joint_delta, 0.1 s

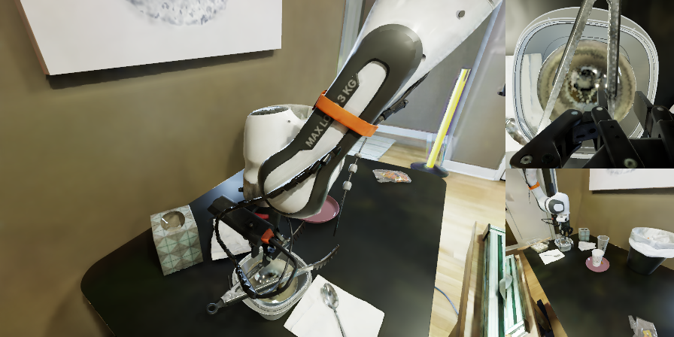R joints 45 26 -16 -128 21 154 104, 491 259 114, 2 6 -100, 100 -5 2, 33. Camera 224 569 568, 59 -65 -47, -75 -66 -4

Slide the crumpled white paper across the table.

R492472463533467420506499
